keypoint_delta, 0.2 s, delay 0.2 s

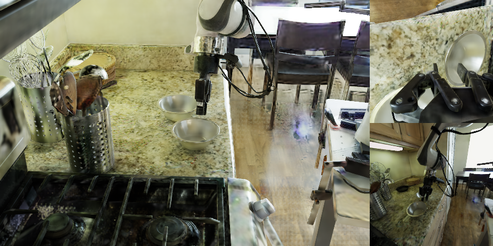R 50 557 1051, -10 89 -45, -23 -46 -86, 43. Camera 625, 0 49 87, 100 0 0

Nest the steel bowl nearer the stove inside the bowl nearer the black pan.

R500515491497499502498505509
